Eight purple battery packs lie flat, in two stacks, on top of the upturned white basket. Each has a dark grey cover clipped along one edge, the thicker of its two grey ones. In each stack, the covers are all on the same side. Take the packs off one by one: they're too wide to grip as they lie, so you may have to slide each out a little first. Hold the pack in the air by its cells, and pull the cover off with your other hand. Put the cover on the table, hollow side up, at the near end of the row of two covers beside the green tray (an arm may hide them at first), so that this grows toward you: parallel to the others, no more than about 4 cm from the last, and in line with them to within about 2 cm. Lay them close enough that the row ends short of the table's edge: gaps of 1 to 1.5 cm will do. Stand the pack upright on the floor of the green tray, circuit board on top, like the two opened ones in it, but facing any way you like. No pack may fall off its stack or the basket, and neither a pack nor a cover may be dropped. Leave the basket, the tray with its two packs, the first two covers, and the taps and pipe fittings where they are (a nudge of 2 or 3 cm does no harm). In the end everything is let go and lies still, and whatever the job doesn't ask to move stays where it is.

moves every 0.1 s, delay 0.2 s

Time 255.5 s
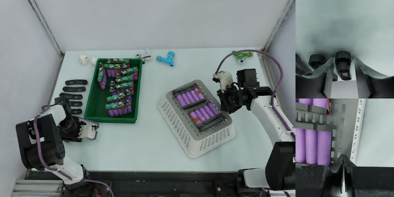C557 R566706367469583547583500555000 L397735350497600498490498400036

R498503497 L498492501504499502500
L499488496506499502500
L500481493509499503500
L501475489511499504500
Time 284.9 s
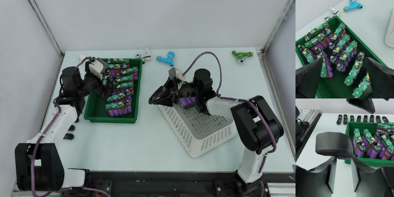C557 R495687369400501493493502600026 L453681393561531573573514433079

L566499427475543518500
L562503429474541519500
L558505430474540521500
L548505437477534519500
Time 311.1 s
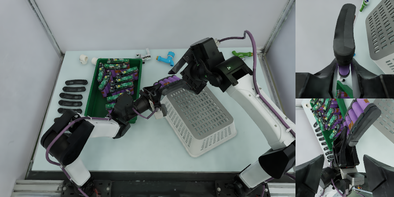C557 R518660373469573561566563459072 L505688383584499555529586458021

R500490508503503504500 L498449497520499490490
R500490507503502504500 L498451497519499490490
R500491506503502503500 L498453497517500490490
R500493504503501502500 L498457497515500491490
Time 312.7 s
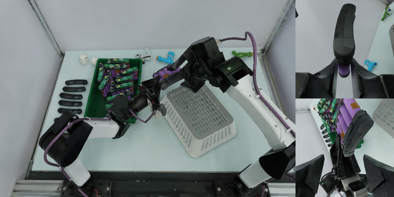C557 R517657375467569565562568460072 L504674382583480553537590477021

L501505502
L501505502
L501504502
L501503502
L501502501
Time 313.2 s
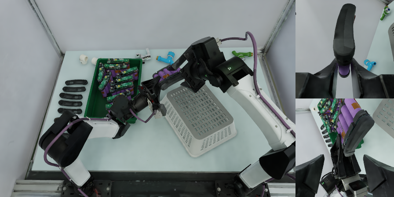C557 R517657375467568565562568460072 L504674382583481553536590476021

L500501501
hold
hold
R490499497502491509500
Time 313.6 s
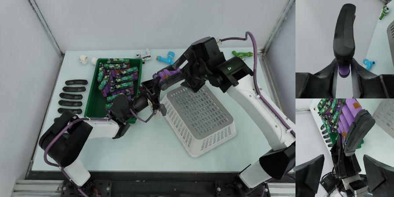C557 R517657375467568565562568460072 L504675383583482553536590475021

R480497495506482518500
R478505488507473526500
R476509480508466530500
R479511479507468528500
R481511481507472525500
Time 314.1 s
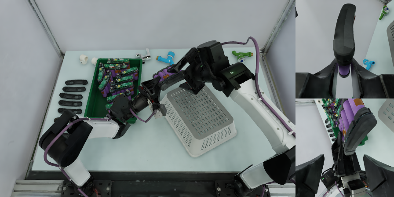C557 R516661374453563561556575466072 L504675383583482553536590475021

R483510492505481516500
R487509501504489508500
R487504508504493504500
R487509513502495502500
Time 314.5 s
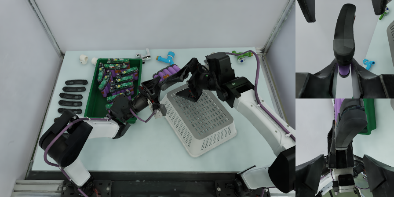C557 R514668371431551551546585476072 L504675383583482553536590475021

R486512515501495501500
R485510515501495502500
R488502510502495502500
R490497504503495503500
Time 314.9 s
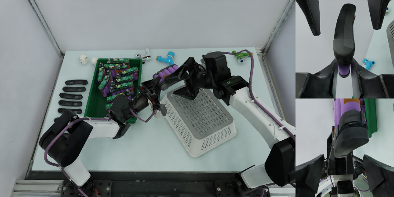C557 R512671375430551550546586476072 L504675383583482553536590475021

R492495499503495503500
R493495498503495502500
R493496497502495502476
R494496497502495502476
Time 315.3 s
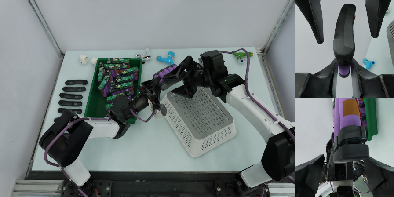C557 R511672377430551550546586476072 L504675383583482553536590475021

R494497498502496502482
R495498499502497501500
R497500499
hold
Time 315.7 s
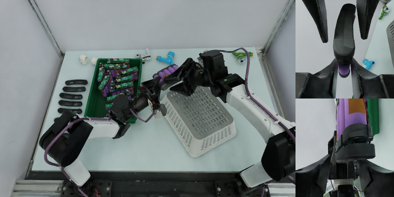C557 R510671377428549549545587479049 L504675383583482553536590475021

hold
R500502500499500500460
R501502500499501500460
R501502500499501500462
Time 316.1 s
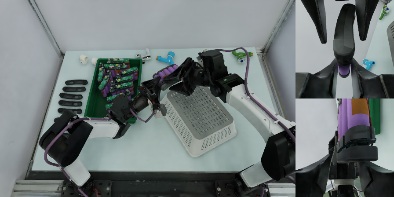C557 R510671377427548549545587480044 L504675383583482553536590475021

R502504500499501499475 L501501499
R501504500499501499475 L502501499
R501504500499501499475 L502501499
R504503495 L500502502
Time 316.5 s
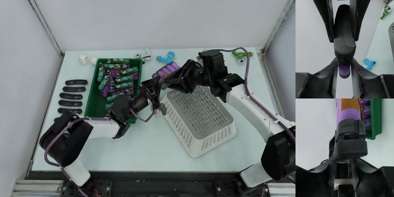C557 R509670377427548549544588480026 L504675383582481554537590475022

R506501491498501498490 L499504505499499501490
R509499484 L497506509498498501490
R512496476 L496508512498497501490
R516494468497500498490 L493511516497496502490
R517493461496499498490 L488516522495493503490
R518493456495497499490 L481522529492489503490
R517492452494496499490 L475528536490484504490
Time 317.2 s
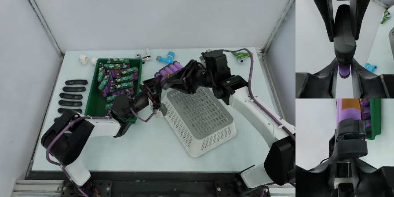C557 R512668374429547552544588481026 L507672382585478548536590476021

R519493450494496499490 L471534541488482505490
R517493455494498499490 L477530535489485505490
R517497458494498499490 L484522527492489503490
R518497459493499499490 L486517525494491502490
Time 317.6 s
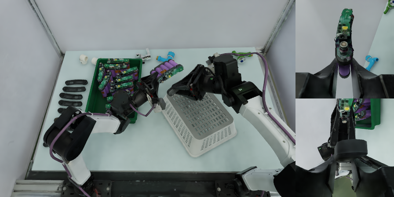C557 R516663364428547550545588482026 L502677390580483558537590476021

R517495462495499499490 L484515525494491502490
R516492465497499500490 L482516526493490502490
R505494480509494501490 L472514517489486495490
R494496495520489502490 L463511508486482489490
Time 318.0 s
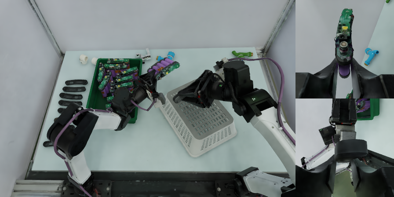C557 R521658354427547550545588482026 L499680397576486564537589475021

R483506506533483502490 L448514497480476482490
R474509513543478503490 L434517488475471477490
R470511513550474503490 L424516480473467474490
R467508511554472504490 L422513477473465472490
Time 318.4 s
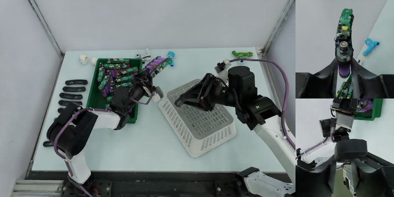C557 R520660352423540551546589500026 L492683400564489576548582471021

R466507509556471504490 L421516475472464472490
R467509507556470504490 L422525473470465473490
R468510507556470503490 L422534471467466474490
R469512506556470503490 L422542469465466475490
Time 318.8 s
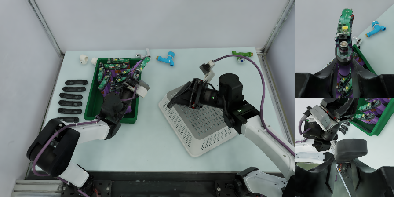C557 R513670357412520543541579545026 L473680394537493593576560474021

R471515506555470503490 L424545467464467475490
R473517506553470503490 L426547464463467475490
R475518508550471502490 L431542465465468475490
R476514511548471502490 L435531467468469474490
